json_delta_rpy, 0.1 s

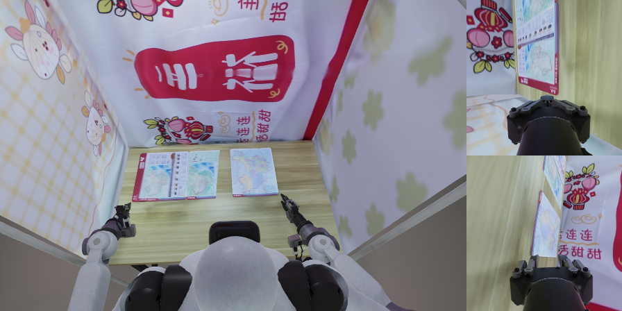R 405 -230 79, 87 31 -39, 36 14 92, 44. L 412 447 79, 78 1 -62, -62 -2 -78, 0. Camera -85 5 1203, 55 -2 -84, -4 -100 0

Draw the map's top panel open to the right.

{"right": {"position": {"x": -0.1, "y": -0.3, "z": -0.2}, "grip": 0.50}, "left": {"position": {"x": 0.1, "y": -0.3, "z": -0.4}}}
